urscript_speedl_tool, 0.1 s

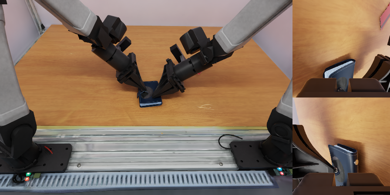R 38 394 398, -80 60 -1, 60 80 -2, 0. L -1 390 427, 69 73 3, 72 -69 9, 0. Camera 425, 2 71 70, 100 -2 0

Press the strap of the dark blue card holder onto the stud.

speedl(in_tool([0.000, 0.000, 0.000, 0.00, 0.00, 0.00]), a=5) # right
rq_move(255) # right
speedl(in_tool([0.002, -0.003, 0.004, 0.00, 0.02, 0.03]), a=5) # left
rq_move(254) # left
